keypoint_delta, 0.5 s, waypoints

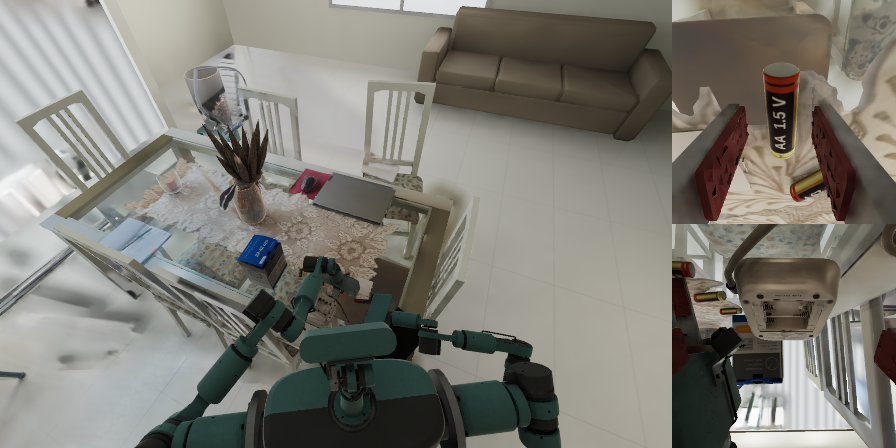R 29 1044 469, -82 46 34, -38 0 -92, 86. L -6 1104 598, 13 97 23, -88 0 48, 29. Camera 1130, -2 76 65, 100 3 0

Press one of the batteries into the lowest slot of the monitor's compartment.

R500500500 L499508502521501489479501512
